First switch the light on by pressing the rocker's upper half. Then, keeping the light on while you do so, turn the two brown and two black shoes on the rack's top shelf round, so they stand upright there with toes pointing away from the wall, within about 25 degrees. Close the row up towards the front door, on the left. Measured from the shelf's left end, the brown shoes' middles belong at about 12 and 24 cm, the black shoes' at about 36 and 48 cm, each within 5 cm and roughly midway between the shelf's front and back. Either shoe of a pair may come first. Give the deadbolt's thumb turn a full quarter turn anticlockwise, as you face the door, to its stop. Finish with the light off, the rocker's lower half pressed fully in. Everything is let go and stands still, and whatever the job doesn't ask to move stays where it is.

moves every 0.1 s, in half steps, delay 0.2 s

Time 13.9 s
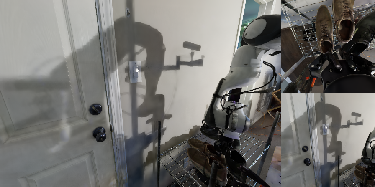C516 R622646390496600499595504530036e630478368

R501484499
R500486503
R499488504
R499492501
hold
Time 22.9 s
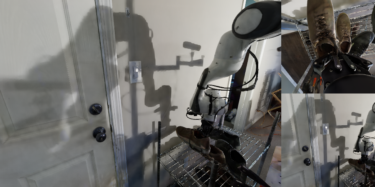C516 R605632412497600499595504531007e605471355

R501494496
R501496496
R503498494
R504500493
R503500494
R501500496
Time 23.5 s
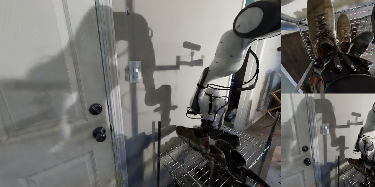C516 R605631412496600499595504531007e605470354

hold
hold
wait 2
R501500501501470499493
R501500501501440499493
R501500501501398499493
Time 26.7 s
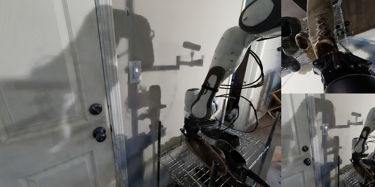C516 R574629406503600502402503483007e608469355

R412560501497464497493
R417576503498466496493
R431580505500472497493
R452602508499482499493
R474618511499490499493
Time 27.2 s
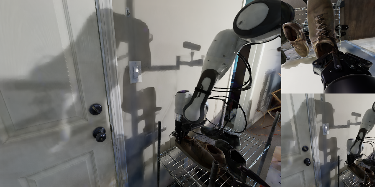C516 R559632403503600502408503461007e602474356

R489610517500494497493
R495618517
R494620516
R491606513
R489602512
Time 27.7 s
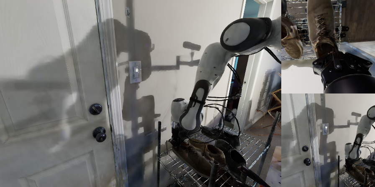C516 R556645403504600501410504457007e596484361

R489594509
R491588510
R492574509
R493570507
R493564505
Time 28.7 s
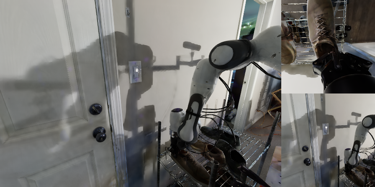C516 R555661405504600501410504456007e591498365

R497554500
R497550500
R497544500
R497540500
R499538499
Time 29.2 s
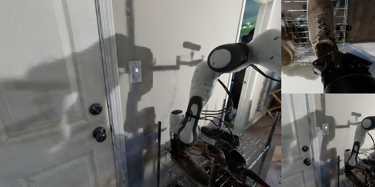C516 R555664405504600501410504456007e590501366

R499538499
R500538497
R498532496500502500529
R497520497500502500529
R500508497500502500529
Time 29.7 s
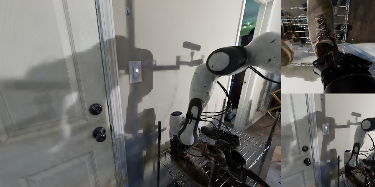C516 R555667405504600502411504455007e590503367

R500504497499500501517
hold
Re497496497
R500496500e497496497
R501496499
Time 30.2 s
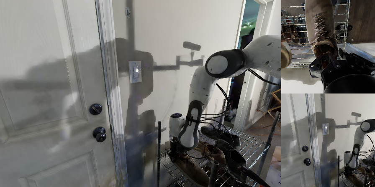C516 R555669405504600502410504456036e590506367

R503496497
R503496497
R501496496
R503496494
R501496493
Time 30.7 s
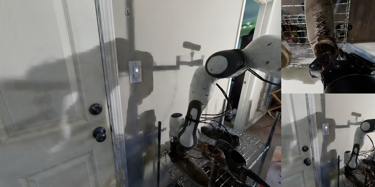C516 R554669405503600502410504456036e590506367

R503496494
R504496496
R503496497
R504496498
R503496500
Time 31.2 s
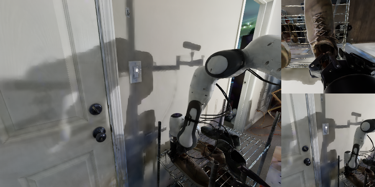C516 R554669405503600501411503455036e589506367

R501494499
R500494500
R500494500
R500494500
R500494500
R501496499
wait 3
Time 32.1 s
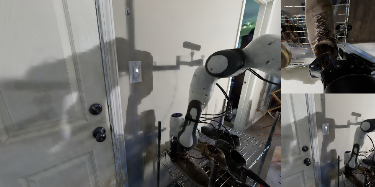C516 R555669405503600501411503455036e589505367

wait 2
R499480501
R497460500
R497420500
R498384496
R515358492
R529342489497500497500
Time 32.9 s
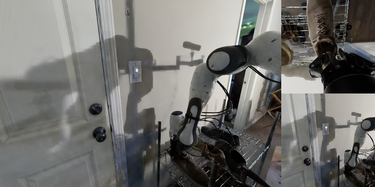C516 R554664406503600502411503455036e590500365

R560380490497500497500
R586422492498500496500
R602464495
R581492498
R578504506501498499500
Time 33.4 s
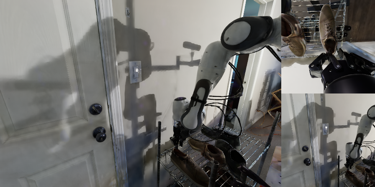C516 R561642406505600503411506455036e597481360

R576508512
R583506516504496498500
R567502515503496500500
R572500516504494498500
R577498516504494498500
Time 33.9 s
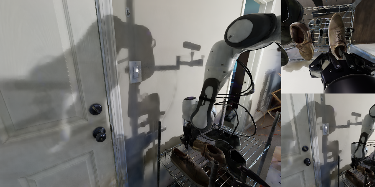C516 R578642405507600502410508457036e602479360

R587498517504494498500
R570498515504494498500
R573498515503494500500
R576500515504494498500
R583500516504492498500
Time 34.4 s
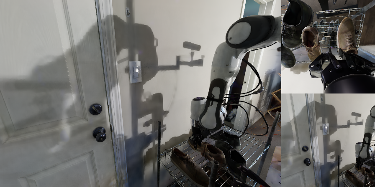C516 R593643407510599503411510456036e607478362

R570500515504492498500
R561500513503494500500
R552502512503494500500
R546502512503494500500
R540502512501494501500
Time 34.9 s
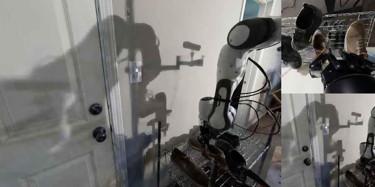C516 R607643408512599504411512456036e611478364

R533504511501494501500
R526504510501494501500e516506509
R523504510501494501500
R519504509501494501500
R519506509
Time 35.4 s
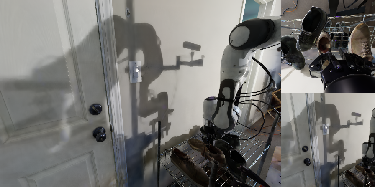C516 R614643409512599505411513455036e614478364

R517506511
R515506511
R510506509
R505506510
R502506507
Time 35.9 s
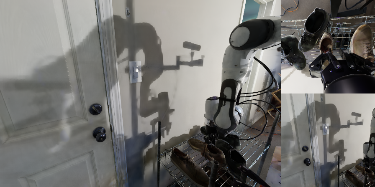C516 R617643409513599505412513455036e615478365

R500506508
R500506508
R502506507
R500508506
R499508504
R497508503
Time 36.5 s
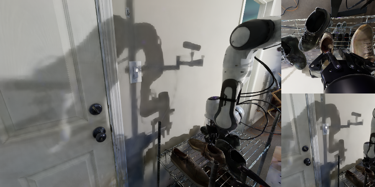C516 R618643410512599506412513454036e616478365

R494508503
R494508503
R494508503
R497506506
R499504507
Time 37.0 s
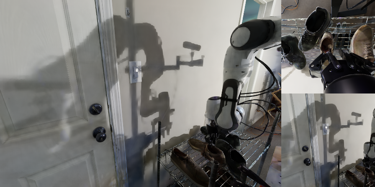C516 R618643410511599506413513453036e616478365

R500504506
hold
hold
hold
hold
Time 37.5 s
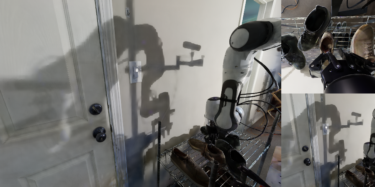C516 R618644411511599506413513453036e616479366

hold
R500514500
R503530500
R504548501
R506562503
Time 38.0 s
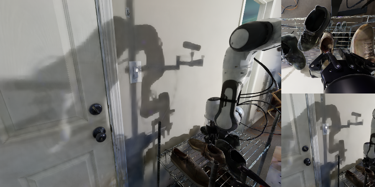C516 R618645410511599506412513454036e616480366

R507568504
R510566507
R512560511
R513554512
R513546512
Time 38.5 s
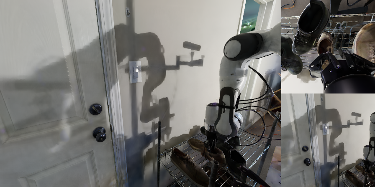C516 R618655410510599505412511454036e615488371

R512542511
R512536511
R510534509
R510528509
R510526509
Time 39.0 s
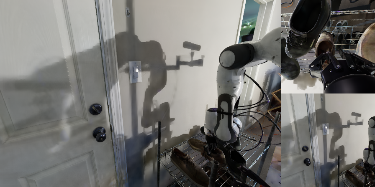C516 R619663410510599505412511453036e614496375

R510520509
R512518508
R512512508
R512510508
R510506507
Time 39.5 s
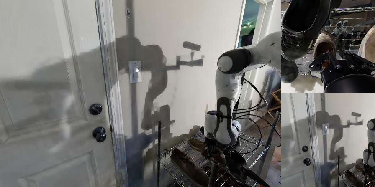C516 R619668411510599505412511453036e614501376

R510502507
R509500505
R509498505
R509498505504502496464
R509498505504502496464
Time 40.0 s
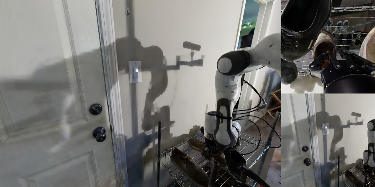C516 R619669411510599505412511453036e613502377

R507498504503502497465
R504498501503502497482
R501498499501502499492
R501498499501502499492
R501498499500500500492
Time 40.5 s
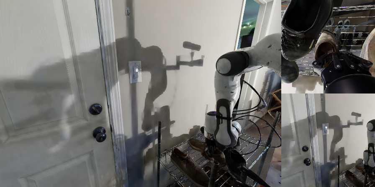C516 R620669412512599506412513454009e612503376

hold
hold
hold
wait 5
R501480499
R500462497
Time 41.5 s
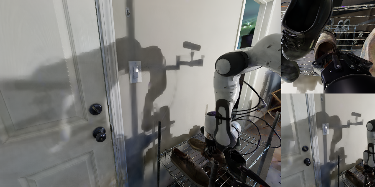C516 R620669412512599507412514454009e611502376

R497426497
R494390497
R491348498
R493322493
R492350488
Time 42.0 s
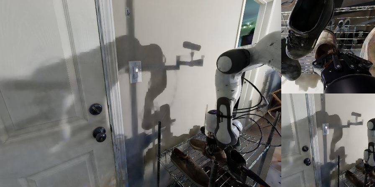C516 R621666412512599507412514454009e612500376

R492346485
R493344480
R494380483
R497412486
R497444489
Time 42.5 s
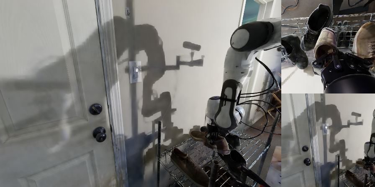C516 R621643413511599507412513455009e618479366

R497468489
R495478493
R494478497
R496478502
R499478504
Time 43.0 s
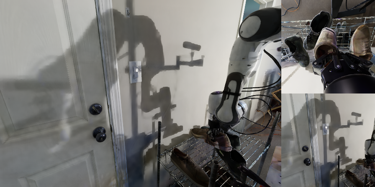C516 R621635411511599506412513455009e621471361

R500482503
R500490500
hold
R498504496
R499506499
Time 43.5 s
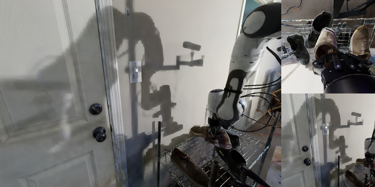C516 R621632412512599506413513453009e621469359

R499506501
R499504504
R499504504
R499504504
R499504504
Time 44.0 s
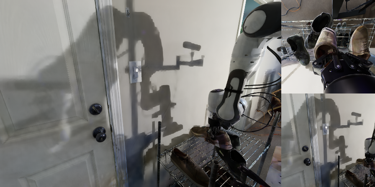C516 R621632411512599506412513454009e622469359

R499504504
R499504504
R499504504500528500492
R500504503500556500492
R500504503500594500492
R499504504499620499492
R495502506499634499492
R490502505499640499492
R489504503500644500492
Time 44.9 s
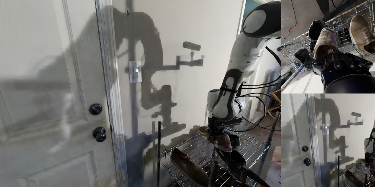C516 R622632411513599500401513500009e621469358

R493504502500644500492
R496506502499646501492
R497508503499646501492
R497508503497646500492
R497510503497644500492
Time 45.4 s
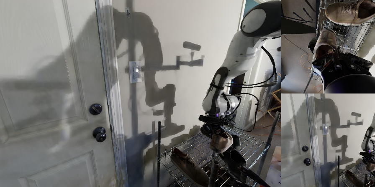C516 R621631411508599490441513579009e618469358

R497510503497644500492
R499512504497644500492
R499512504497630500492e469514504
R500512503497616500492e469514504
R487514515499582499492
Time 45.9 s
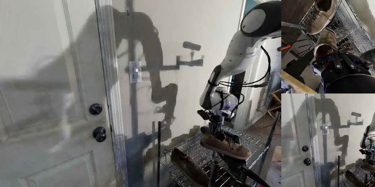C516 R620631411496599488529513595009e618469358

R473516527499556499492
R453520546499544499492
R441524562499542499492
R449526556500534500492
R446532562500534500492
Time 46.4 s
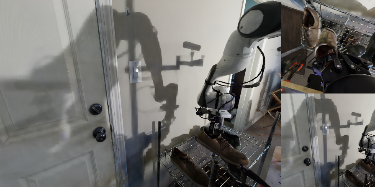C516 R617630413491599491567513573009e614469357

R445536563499536501492
R452536559497534500492
R459560552497528500492
R469584542499522499492
R482582529500516500492
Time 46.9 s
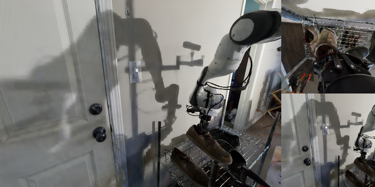C516 R605632424489599493582513556009e608475360

R491598519500510500492
R495606514500506500492
R496588513
R499594513
R499592513
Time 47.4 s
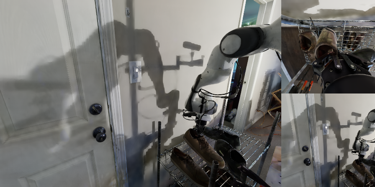C516 R602644427490599492586513550009e604485366

R499580513
R501576511
R502570510
R500564508
R499552507
